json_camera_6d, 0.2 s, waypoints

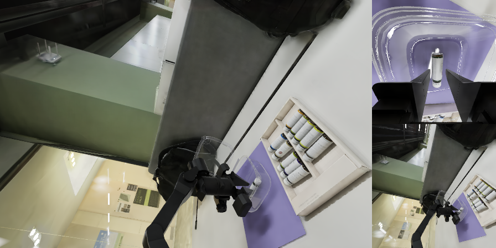R 224 228 621, 93 16 32, -22 -46 86, 32. Camera 390, -96 -25 -13
{"arm": {"position": [0.224, 0.228, 0.621], "rotation": [-0.289, 0.873, 0.392, -0.216, -0.459, 0.862], "gripper": 0.032}}

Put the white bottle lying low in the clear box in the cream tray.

{"arm": {"position": [0.235, 0.229, 0.625], "rotation": [-0.287, 0.875, 0.391, -0.218, -0.457, 0.863], "gripper": 0.032}}
